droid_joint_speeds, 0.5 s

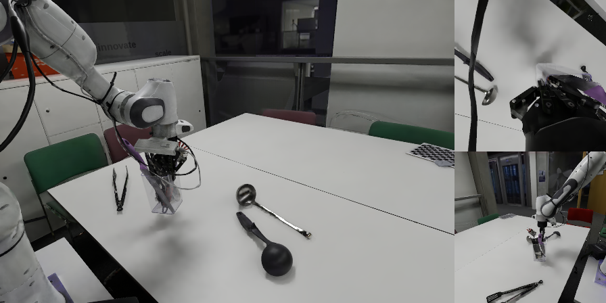R joints 8 3 0 -138 5 140 -24, 485 76 180, -1 5 -100, -48 87 5, 4. Camera 36 -657 643, 65 64 -41, 68 -73 -6

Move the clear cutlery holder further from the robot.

[-0.03, 0.32, 0.00, 0.43, -0.01, -0.11, -0.02, 1.00]
